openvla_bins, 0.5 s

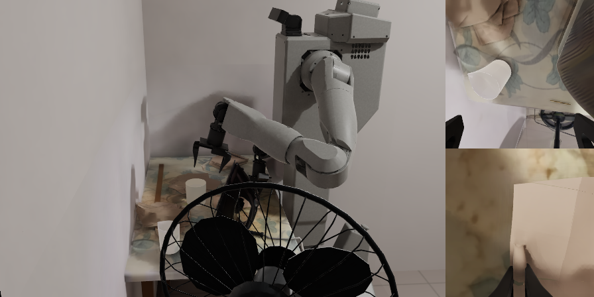R 147 208 1971, -9 100 -4, -99 -9 -14, 9. L -53 65 1612, -26 92 31, 97 24 10, 89. Camera 893, 0 -94 -34

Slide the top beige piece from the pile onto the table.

132 132 128 129 128 126 0 128 128 128 128 128 128 252
